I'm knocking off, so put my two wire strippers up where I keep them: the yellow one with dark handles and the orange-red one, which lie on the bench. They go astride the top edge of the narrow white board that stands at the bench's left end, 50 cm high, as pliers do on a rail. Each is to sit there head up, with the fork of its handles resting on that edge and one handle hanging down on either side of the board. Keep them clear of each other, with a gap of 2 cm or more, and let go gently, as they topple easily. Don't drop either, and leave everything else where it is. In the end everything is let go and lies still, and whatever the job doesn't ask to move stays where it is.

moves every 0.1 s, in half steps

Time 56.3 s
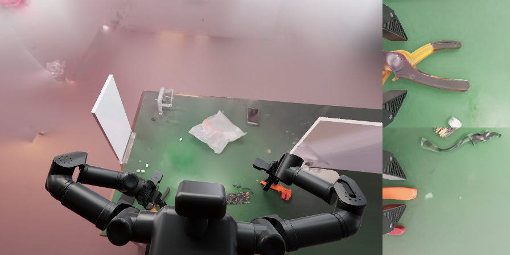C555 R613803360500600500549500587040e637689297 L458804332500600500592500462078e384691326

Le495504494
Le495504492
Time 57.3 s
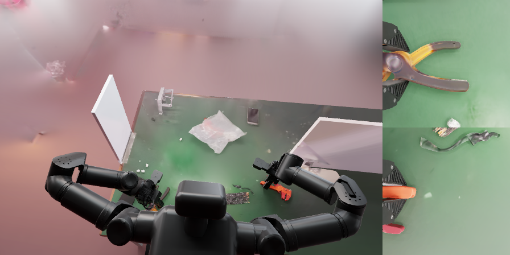C555 R613803360500600500549500587019e637689297 L458804333500600500592500462044e383692325

R500500500500500500481 L500500498500500500460
L500500498500500500460
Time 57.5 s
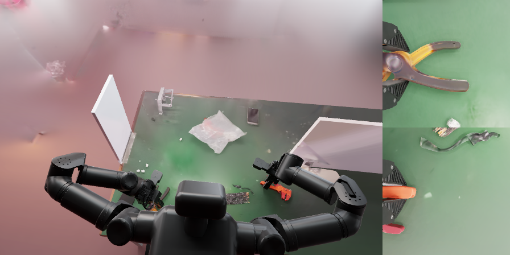C555 R613803360500600500549500587019e637689297 L458804333500600500592500462044e383692325

hold
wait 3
R500476500 L500476498
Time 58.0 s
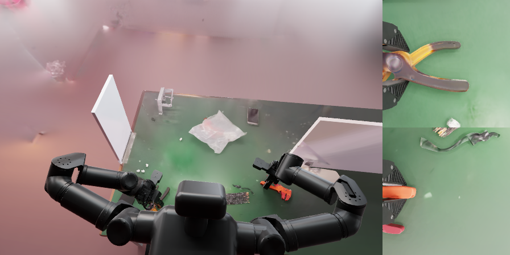C555 R613803360500600500549501587019e637689297 L457803332500600500592500462044e383692324

R500454500 L500452500
R493422509504494498490 L504442526502522496490
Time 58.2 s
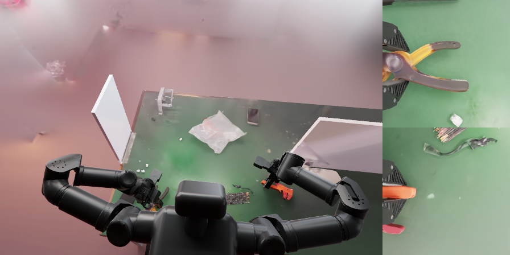C555 R613797359500600499548501588019e638688294 L458798331501600498591498459044e382690322

R487402513508490497490 L504442546501542494490
R456414528520468496490 L496426581508554501490
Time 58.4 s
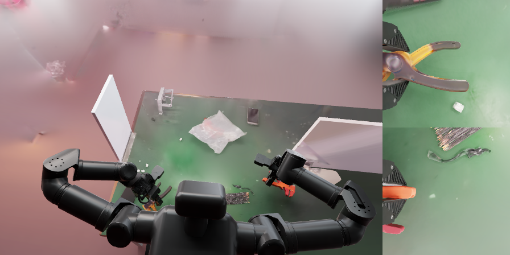C555 R611787361502600503542496591019e639689290 L458792336502600497582497443044e384684323

R431434537527446493490 L491410595513562505490
R400456530532434495490 L486394604519560510490
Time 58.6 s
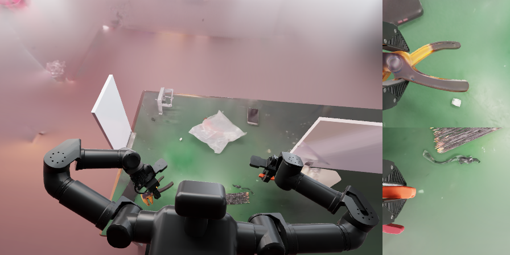C555 R603781366503599515521485597019e639692286 L456783344500600501567501425044e388675326

R389466533538430498490 L482384602523552514490
R374470524541428506490e494622418 L481378596528544517490
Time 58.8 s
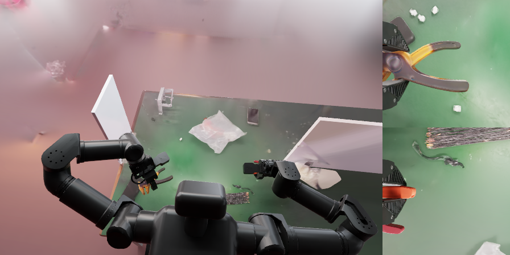C555 R591777370498596529493471595019e639701280 L453771354495599509551510415044e392667327

R368470523545432512490e486608421 L481376592530540519490
R369466516546440520490 L478374584530536523490
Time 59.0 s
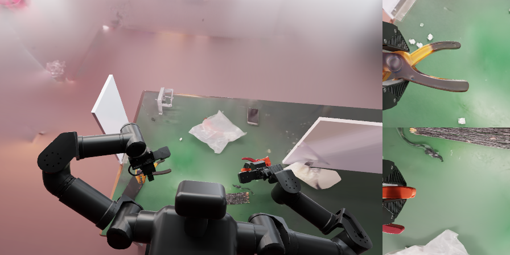C555 R576774372484589543472454584019e638711272 L450759362488597520537523410044e395661325

R371460514544444522490 L478372580532532523490
R377458512546452524490 L479374574534528523490e520442462
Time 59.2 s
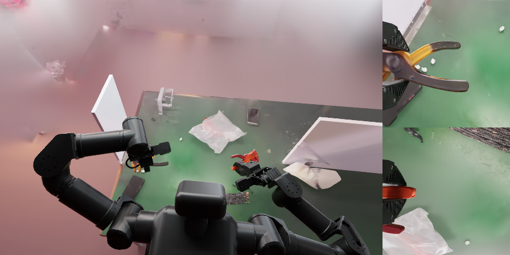C555 R562769374467578553461437567019e637715268 L447746371483593532525535410044e397656323

R379454512549454526490 L480376566533526525490e516446458
R380454503547456526490 L477390552529522525490
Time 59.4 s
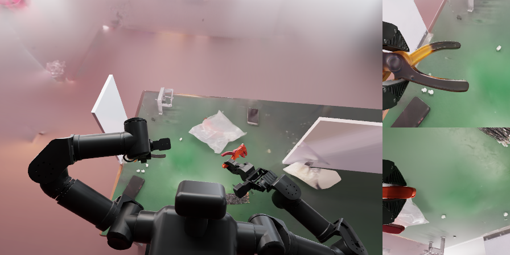C555 R549763375449563559459422547019e636716268 L444734377477587544513547413044e398651319

R384448503548460524490 L484408542524518520490
R381442499545468528490 L487422533522516518490e500476460
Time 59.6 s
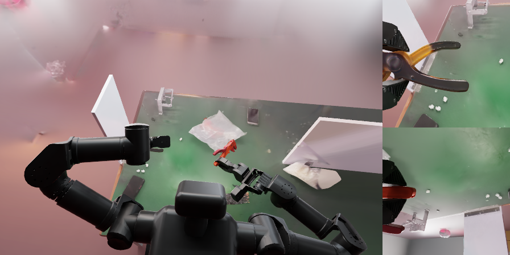C555 R536757376436546562462411526019e636717272 L443725382474582552504555416044e398650316

R381440497541476534490 L487426529522516516490e503466443
R381432497548472522490 L481426530520514520490
